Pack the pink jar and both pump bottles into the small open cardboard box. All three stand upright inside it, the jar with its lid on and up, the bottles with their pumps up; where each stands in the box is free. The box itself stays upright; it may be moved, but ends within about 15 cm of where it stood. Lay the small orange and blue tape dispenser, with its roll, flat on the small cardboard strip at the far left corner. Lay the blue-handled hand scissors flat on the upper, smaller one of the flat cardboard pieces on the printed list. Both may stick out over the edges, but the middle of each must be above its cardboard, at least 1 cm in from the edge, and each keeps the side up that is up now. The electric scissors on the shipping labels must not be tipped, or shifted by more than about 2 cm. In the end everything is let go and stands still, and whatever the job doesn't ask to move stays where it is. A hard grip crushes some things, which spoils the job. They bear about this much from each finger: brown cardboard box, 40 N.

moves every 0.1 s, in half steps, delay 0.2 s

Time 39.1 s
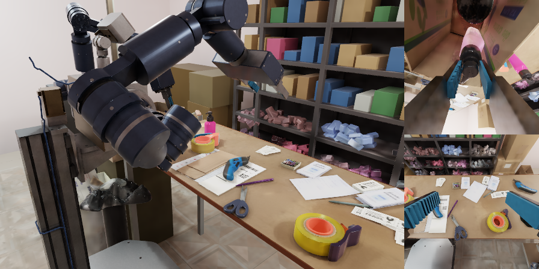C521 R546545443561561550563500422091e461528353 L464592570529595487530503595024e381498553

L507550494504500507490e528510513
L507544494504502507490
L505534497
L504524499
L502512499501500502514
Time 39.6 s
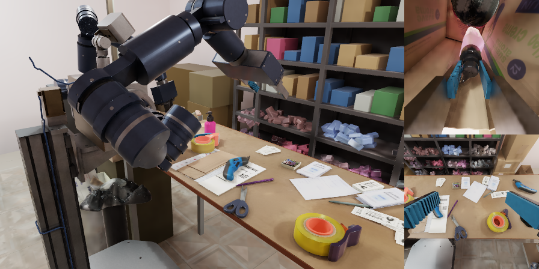C521 R546545443561561550563500422091e461528353 L466606568525596491531501595024e387501554

L500502500501500502513e501496512
L500500500500500500506e497494513
hold
hold
hold
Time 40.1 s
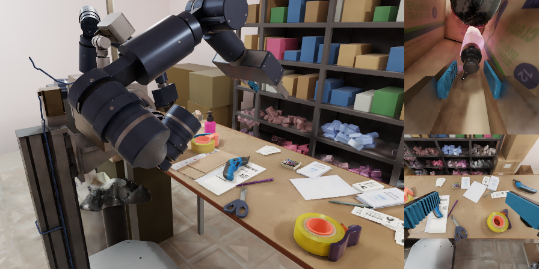C521 R546545443561561550563500422091e461528353 L466608568524597491530501595037e389501555

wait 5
L500488500
L500478500
L494452500
L485428500
L483420498e456480505
L483418498e458482507
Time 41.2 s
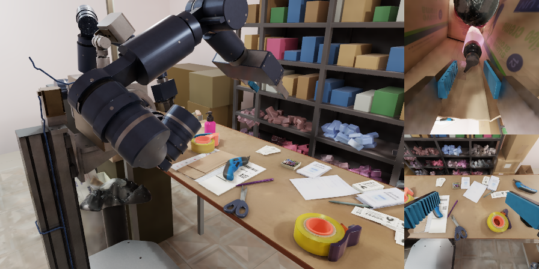C521 R546545443561561550563500422091e461528353 L465600568524597491531501595037e386500554

L495440505498496501500
L507460513494490502500
L532482529486480504506
L555496543479472506506
L572510560475466509500
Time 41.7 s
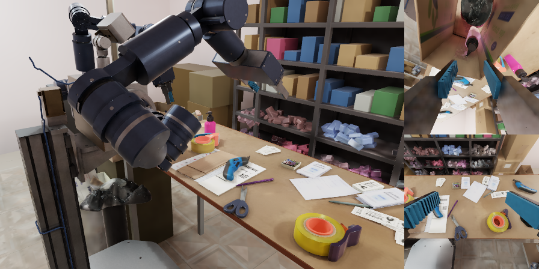C521 R546545443561561550563500422091e461528353 L465584570524596489524505597039e382498557

L585522573473460509500
L590532575483462507507
L589538578495464505507
L584544577514470505500
L584548575526476504500
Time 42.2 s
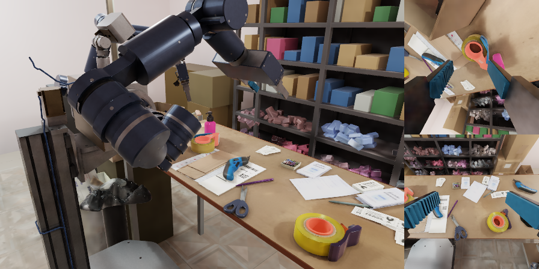C521 R546545443561561550563500422091e461528353 L487588589525595480489523597049e405508573

L570542560527484501500
L557534551527492499500
L538522535518496497500e522532513
L522514521510498499500e508514514
L511504510
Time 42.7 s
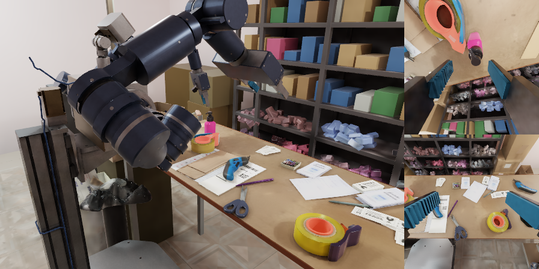C521 R546545443561561550563500422091e461528353 L506597605526596505472503596049e421525576

hold
hold
hold
L501512502
L501524502500498500500
L503540503
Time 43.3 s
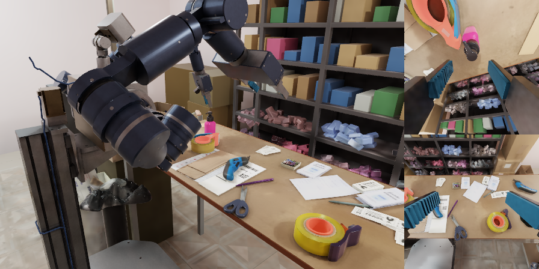C521 R546545443561561550563500422091e461528353 L508598608527596508471500596049e423527578

L507554504
L507544504
L507530502e502506516
L504514501500498500460e498500515
L501504502500498500460
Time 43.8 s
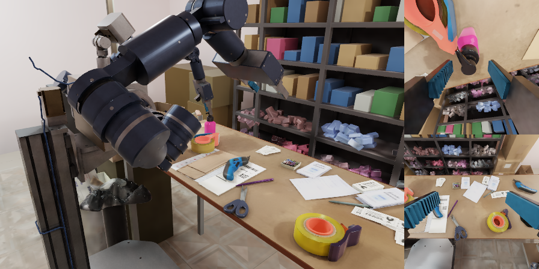C521 R546545443561561550563500422091e461528353 L509609609526596509470499595049e424530578

L500500500500500500469
L500500500500500500480
L500500500499500498480
L500500500500500500480
hold
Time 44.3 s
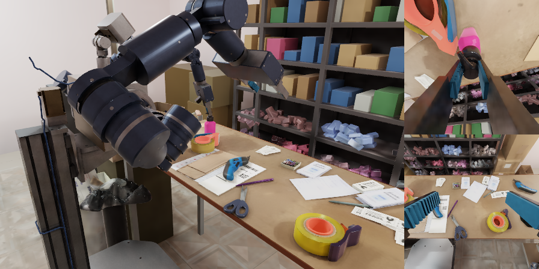C521 R546545443561561550563500422091e461528353 L510610609526596509469499595020e424530579

hold
hold
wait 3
L500490500
L500480500
L490460494504512501490
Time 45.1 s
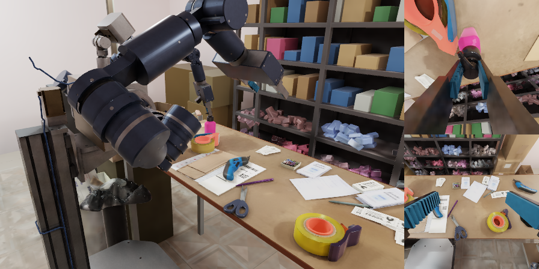C521 R546545443561561550563500422091e461528353 L510610608526596509470499595020e424529579

L481444491509524504490
L462428481515536509490
L445416473520546511490
L440408468521548511490e442430476
L434408468521550511490e434430478
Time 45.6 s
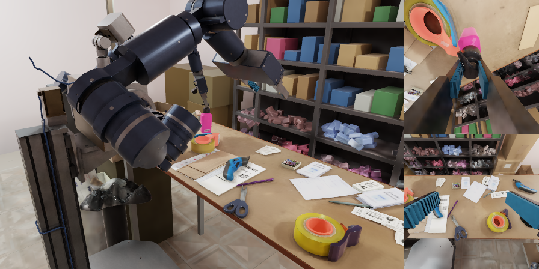C521 R546545443561561550563500422091e461528353 L504596605524596512492490599020e418522576

L433408466516548504490
L434408462510542497490
L434408460502538491490
L433408458494534487490
L435412457487528481490
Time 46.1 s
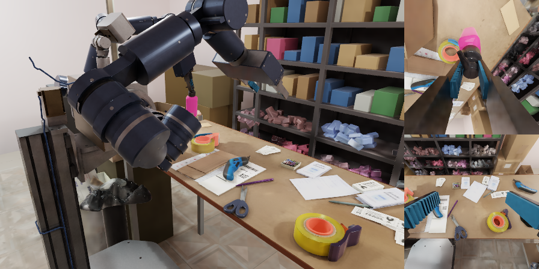C521 R546545443561561550563500422091e461528353 L485572595525596514537477590020e398504571

L438416454482524478490
L449428462482518478490
L457442470482514480490
L472462479488508487490
L484476488492504492490
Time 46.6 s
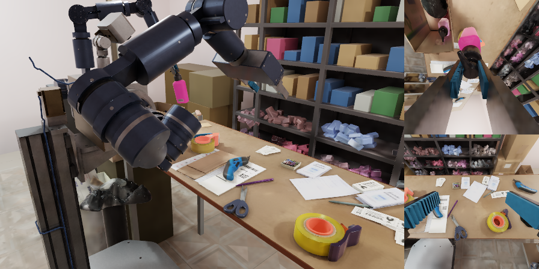C521 R546545443561561550563500422091e461528353 L468552584542590494553480582020e369491577

L492490494
hold
hold
hold
L473504453499514504490e486498487
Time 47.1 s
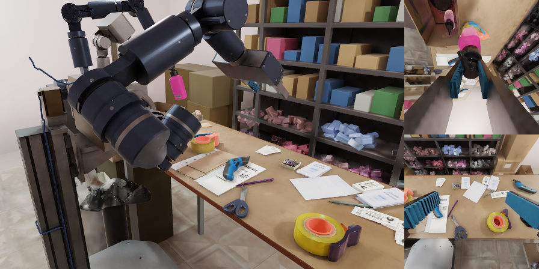C521 R546545443561561550563500422091e461528353 L465548582547587488555482582020e360490580

L416514371497538513490e460498465
L404516364495538514490e453498463
L453508438498516507490e476500481
L491500490
hold
hold
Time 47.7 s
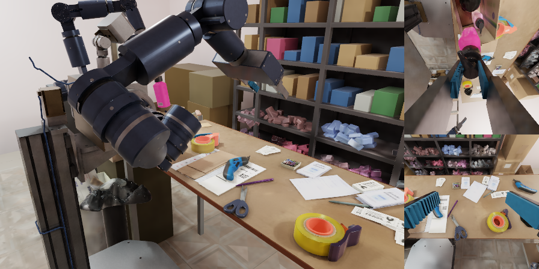C521 R546545443561561550563500422091e461528353 L451550560536590477572488568020e354490575

hold
L498506501500494500490
L498510501501486502490
L510532497503490510490
L519554495502498516490
L523570494501500518490
